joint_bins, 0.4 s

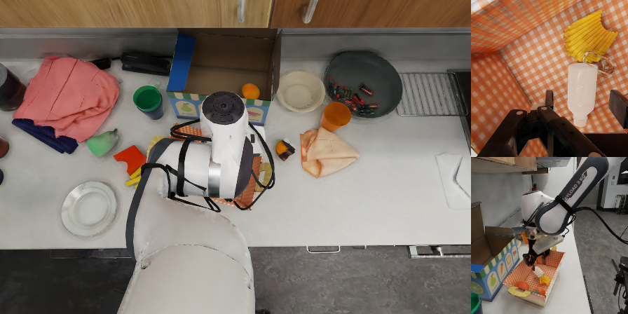R joints -5 28 12 -113 -9 140 39, 611 79 60, 0 1 -100, 44 90 1, 62. Camera 416 -4 795, 29 9 -95, 30 -96 1

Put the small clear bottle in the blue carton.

129 135 127 129 126 134 130 179
